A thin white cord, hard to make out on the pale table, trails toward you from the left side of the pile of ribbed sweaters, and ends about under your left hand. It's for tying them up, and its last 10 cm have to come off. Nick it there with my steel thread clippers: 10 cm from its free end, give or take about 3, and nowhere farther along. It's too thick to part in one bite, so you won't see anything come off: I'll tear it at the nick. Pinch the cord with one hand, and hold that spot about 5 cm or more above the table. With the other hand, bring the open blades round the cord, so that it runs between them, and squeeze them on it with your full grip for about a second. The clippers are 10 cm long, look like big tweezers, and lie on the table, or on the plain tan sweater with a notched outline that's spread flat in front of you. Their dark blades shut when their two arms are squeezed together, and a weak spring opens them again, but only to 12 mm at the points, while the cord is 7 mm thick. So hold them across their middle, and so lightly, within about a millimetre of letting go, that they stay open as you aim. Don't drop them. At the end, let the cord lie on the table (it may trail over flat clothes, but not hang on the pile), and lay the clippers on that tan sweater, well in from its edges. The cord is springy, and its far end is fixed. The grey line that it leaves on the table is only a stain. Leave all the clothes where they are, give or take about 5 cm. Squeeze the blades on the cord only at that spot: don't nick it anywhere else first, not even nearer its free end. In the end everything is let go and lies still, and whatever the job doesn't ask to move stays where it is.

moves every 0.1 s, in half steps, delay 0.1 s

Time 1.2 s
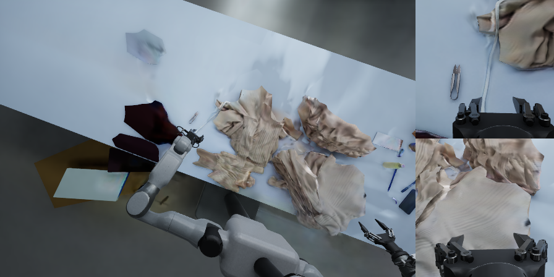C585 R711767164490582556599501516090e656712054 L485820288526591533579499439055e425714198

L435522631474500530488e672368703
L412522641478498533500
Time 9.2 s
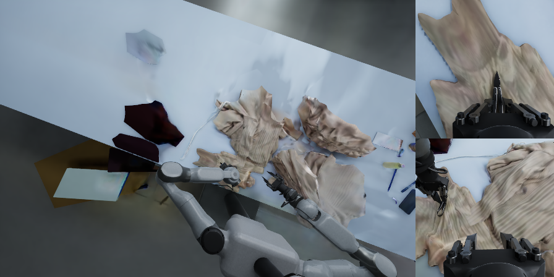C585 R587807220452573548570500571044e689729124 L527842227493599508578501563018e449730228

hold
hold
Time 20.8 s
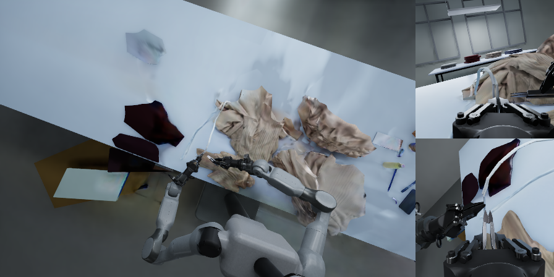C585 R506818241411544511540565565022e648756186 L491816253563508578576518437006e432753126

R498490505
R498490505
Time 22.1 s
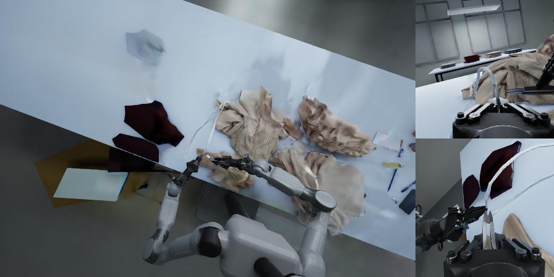C585 R505816242411544511540565565022e647756187 L491817253563508577576518437006e433754125

R487494511
R487496511
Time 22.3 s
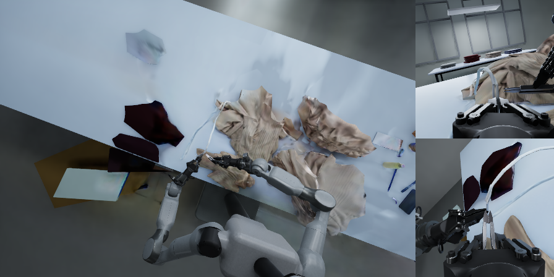C585 R504816243411543511540565565022e646756187 L491817253563508577576518437006e433754125

R489496510
R490498508e489490512
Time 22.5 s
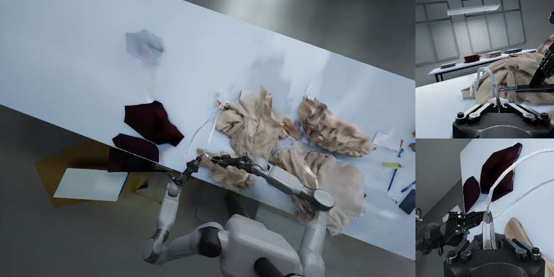C585 R502815244411543511540565565022e645755188 L491817253563508577576518437006e433754125

R492500507e491488512
R495502504
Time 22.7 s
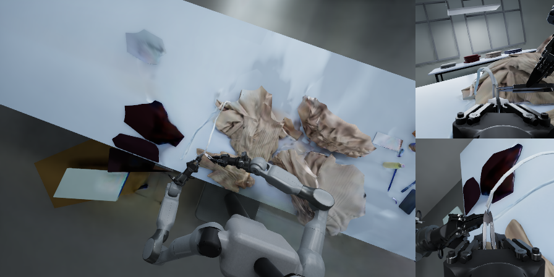C585 R502815245411543512540565565022e644755189 L491817253563508578576518437006e433754125

R496502501
hold
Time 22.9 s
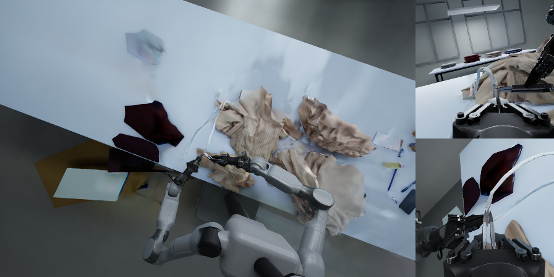C585 R501815245411544511540565565022e644754190 L491817253563508578576518437006e433754125

hold
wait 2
R500500500500500500477
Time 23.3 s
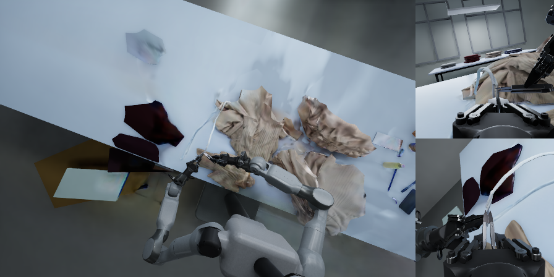C585 R501815246411544511540565565022e644754190 L491817253563508578576518437006e433754125

R500500500500500500477
R500500500500500500479
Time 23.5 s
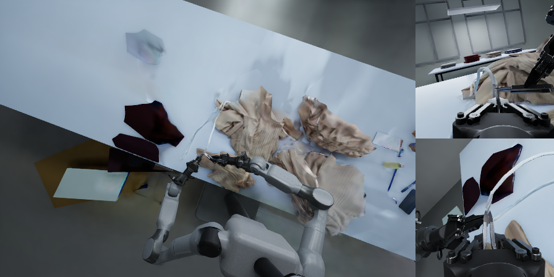C585 R501815246411544511540565565021e644754190 L491817253563508578576518437006e433754125

R500500500500500500479
R500500500500500500479
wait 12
R500500500500500500506
hold
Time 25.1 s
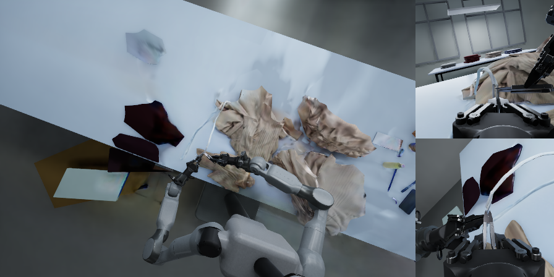C585 R501815246411544511540565565021e644754190 L491817253563508578576518437006e433754125

hold
hold
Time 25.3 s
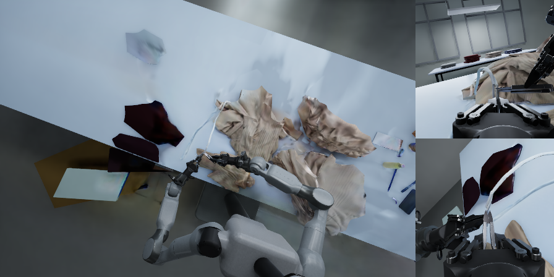C585 R501815246411544511540565565021e644754190 L491817253563508578576518437006e433754125

hold
R507502495
R511502490
R521506482
R529508475 Le525526481
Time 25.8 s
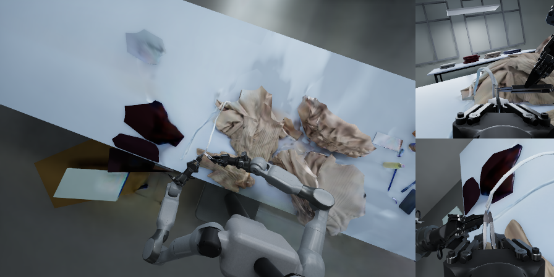C585 R502815245411543512540565565021e645754189 L491816253563508577575518437006e434755125

R541514465504496494500 L489506504494498502495e527522474
R550520461507496491500 L481508507489494504495
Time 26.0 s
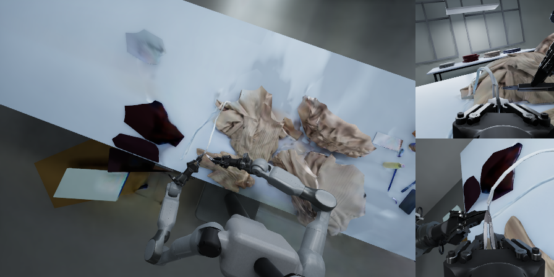C585 R505816242411544511540564566019e648754188 L491817252563510577575518437006e435756123

R558526465519492481500 L473512507481492507495
R562532466527488474500 L470518504474490509495
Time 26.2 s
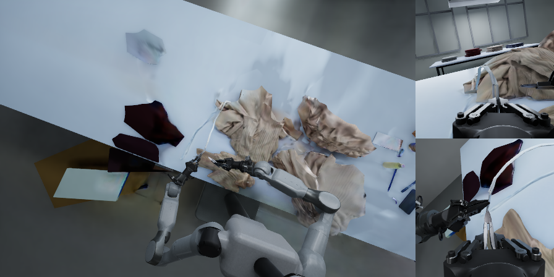C585 R510818238413547511541559569019e652752186 L488819253560515578577516438006e436755122

R560528466530484470500 L462520507470488512495
R558528467530484470500 L462522507467486514495e486472496
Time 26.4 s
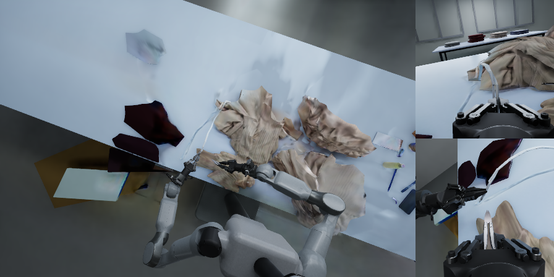C585 R515821235417554512542547577019e655748185 L484822254556526579579512440006e434752122

R558528467530484470500 L458522508466486512495e486476503
R558530465528486471500 L459518510466486512495
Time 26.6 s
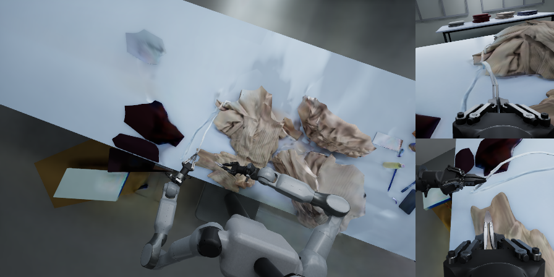C585 R521824232422561514542534584019e658744184 L479826255549539578582508444006e432749122

R558530465528486471500 L456522509467486514495
R557528463530484470500 L460520508467486514495
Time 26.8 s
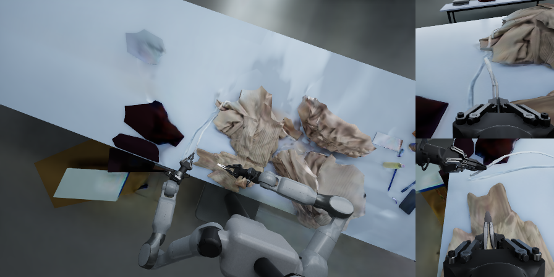C585 R527827228428567517541520589019e661741184 L474829256543551574585505448006e430746124

R547534471524486477500 L458522508466486512495
R536542477517490483500 L459520510466486512495
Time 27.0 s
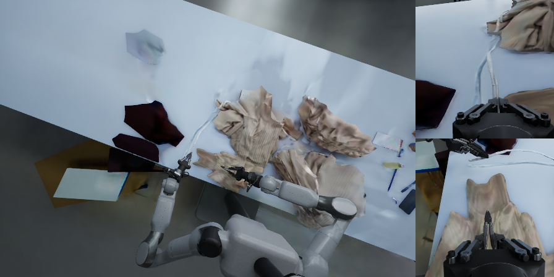C585 R532830225434572521537507593019e662738183 L469832256536563569588503452006e428744127

R521550488509496490500 L465526510470488511495
R507550491e489512506 L474528509475492509495
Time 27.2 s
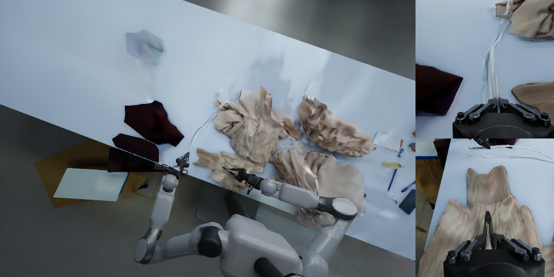C585 R535834224437574523534500594019e662738183 L465835256529573562590502456006e425744132

R503542497e487510507 L485536505483496506495
R504530499 L494540502490498501495e485488543
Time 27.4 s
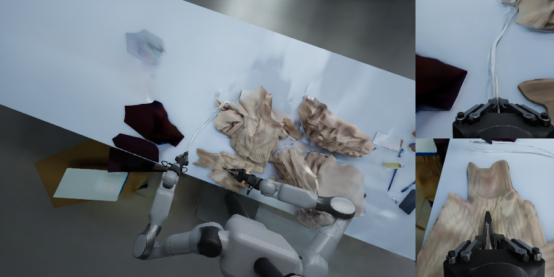C585 R535839223437574523534500594019e662739183 L463838258525578557591502458006e424744137

R502516499 L501534497493498498495e485482535
R502508499 L498526494
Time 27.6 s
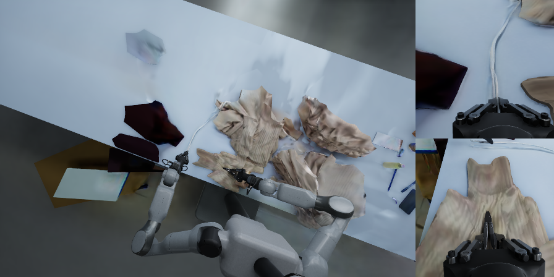C585 R535841223437575523534500594019e661740184 L463842258524580556591501459006e422743141

L500512494
L501504496e497496503
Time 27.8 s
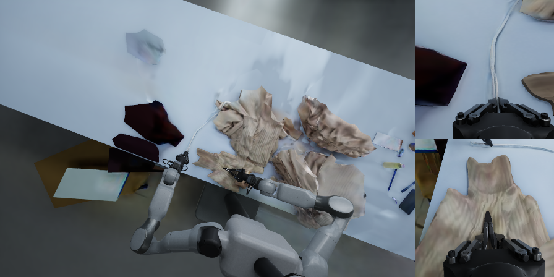C585 R535841223437575523534500594019e661740184 L462844258524580555591501459006e422742143

Le497496503
hold
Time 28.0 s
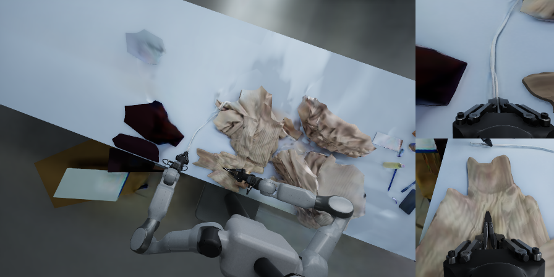C585 R535841223438575523534499594019e661740184 L462844258524580555591501459006e421741143

hold
R503500501500500500523 L501500497497500499537
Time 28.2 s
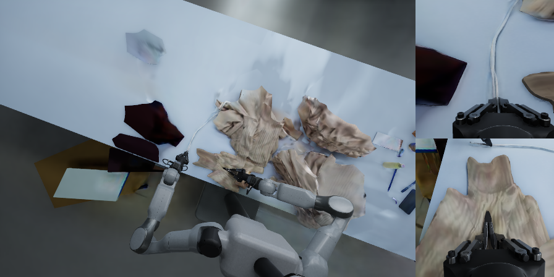C585 R535842223438575523534499594019e661740184 L462844258524580555591501459006e421741144

R501500502500500500523 L500500500498500501537
R500500500500500500517 L501498502500500500530
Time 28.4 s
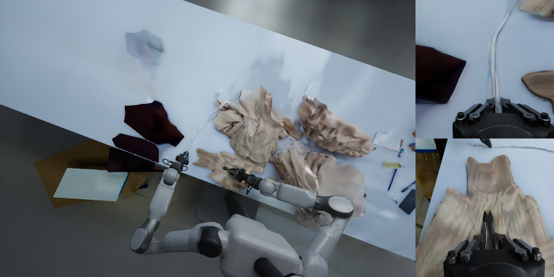C585 R535842223438575523534499594031e661740184 L462844257524581554591500459022e421741144

L501498502500500500510
hold
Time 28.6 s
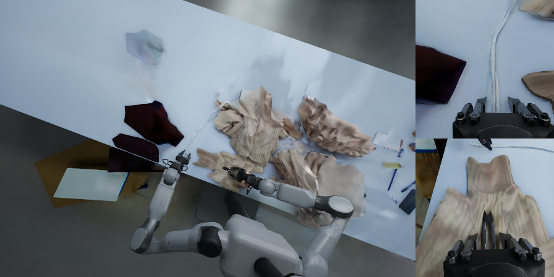C585 R535842223438575523534499594041e661740184 L462844257524581554591500459041e421741144

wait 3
R500484500 L500482500
R500466500 L500464500
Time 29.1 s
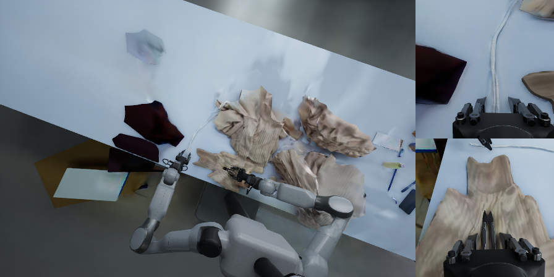C585 R536841223438575523534499594041e661740184 L462844257524581554591500459041e421741143

R508440499 L499442492
R516424499 L497430484e491448475
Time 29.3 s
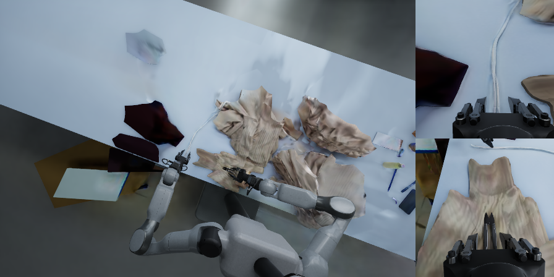C585 R536838222438575522534500594041e662738183 L462839257524581554591500459041e421739142

R528418496500502500540 L491422475502500499540e493436467
R536416494501500502540 L488420470501502502540
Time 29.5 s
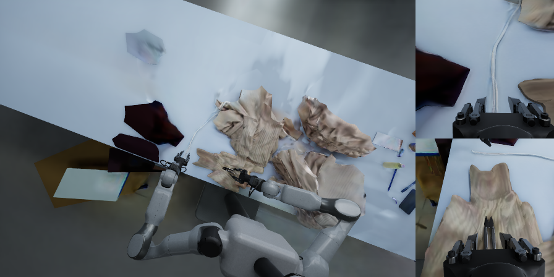C585 R538831221438575522534500594046e665734182 L461832256524581554591500459047e421734139

R534428494503500501538 L487434469500502500537
R531442498502502499519e526444478 L491442480502502499518
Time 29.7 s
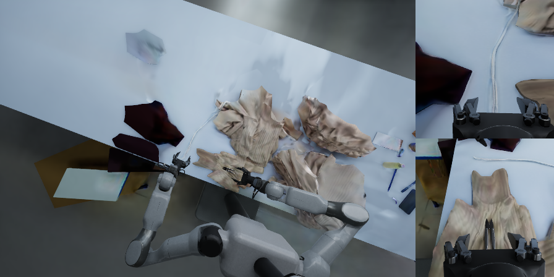C585 R541823220437575522534500594075e669729179 L460824252524581554591500459077e421730134

R520458495500502500508e516450490 L492462484501500502507e497446491
R515472499 L494476489e491440505
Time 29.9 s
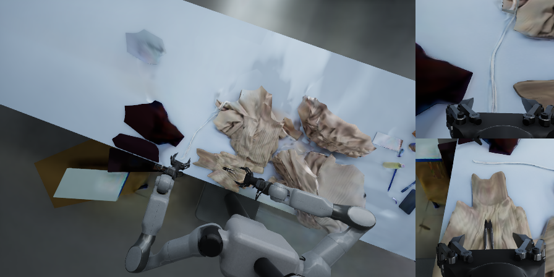C585 R543818220438575523534500594087e671724177 L459819251525580554591500459088e421726131

R508488499 L499492490
R504496501 L499498496
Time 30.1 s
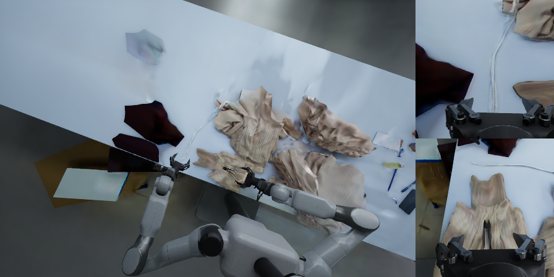C585 R545816220438575523535500594088e672721176 L459817250524580554591500459088e421721131

hold
hold
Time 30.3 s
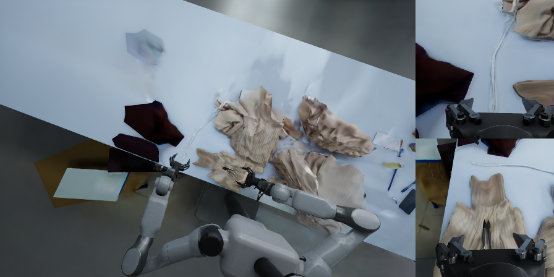C585 R545816220438575523535500594088e672721176 L459817249524581554591500459088e421721131

hold
hold
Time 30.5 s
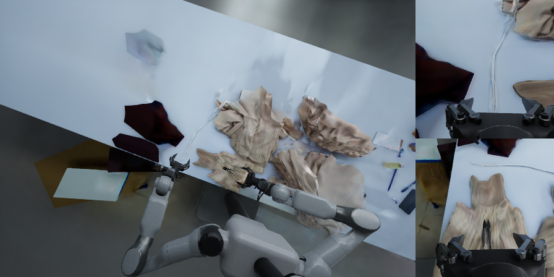C585 R545816220438575523535500594088e672721176 L459817249524581554591500459088e421721131

hold
hold
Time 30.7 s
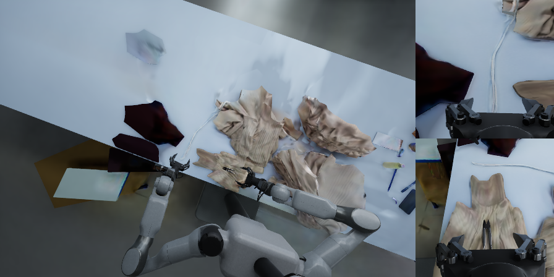C585 R545816220438575523535500594088e672721176 L459817249524581554591501459088e421721131

hold
hold
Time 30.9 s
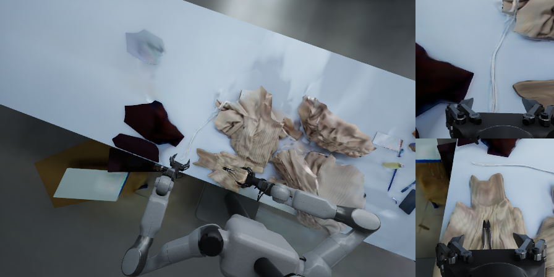C585 R545816220438575523535500594088e672721176 L459817249524581554591501459088e421720131

hold
hold
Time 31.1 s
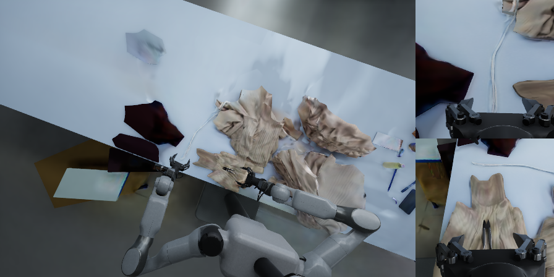C585 R545816220438575523535500594088e672721176 L459817249524581554591501459088e421720131

hold
hold
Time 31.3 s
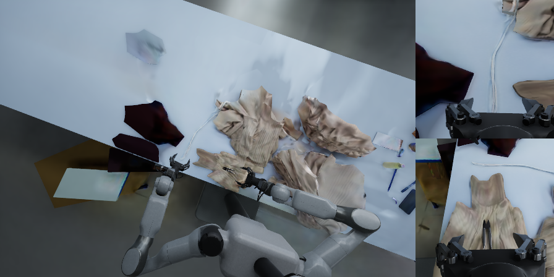C585 R545816220438575523535500594088e672721176 L459817249524581554591501459088e421720131

done
